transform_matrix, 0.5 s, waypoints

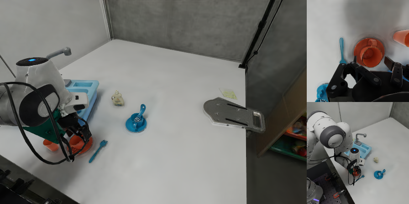R 428 49 38, 1 0 -100, 0 100 0, 80. Camera 218 -364 564, 68 29 -67, 39 -92 1
matrix: -1.000 -0.001 0.013 0.428 -0.001 1.000 -0.001 0.049 -0.013 -0.001 -1.000 0.038; gripper: 0.080

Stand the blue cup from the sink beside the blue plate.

matrix: -1.000 -0.001 -0.004 0.453 -0.001 1.000 0.007 0.103 0.004 0.007 -1.000 0.189; gripper: 0.066
